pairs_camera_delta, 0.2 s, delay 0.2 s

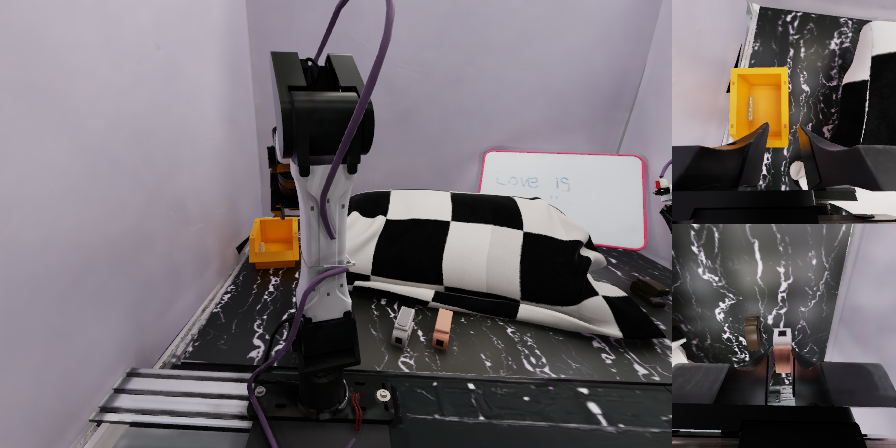R 736 71 660, 8 75 66, 99 -1 -11, 24. L -105 -29 795, -12 26 96, 99 -3 13, 45. Camera 406, 1 -93 -37

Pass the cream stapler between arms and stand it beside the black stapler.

R: position x=+3 y=+19 z=+13 rotation rx=-3.5 ry=-0.2 rz=+1.7 grip=-24 | L: position x=+1 y=+18 z=+7 rotation rx=-2.9 ry=+0.6 rz=-0.3 grip=+1
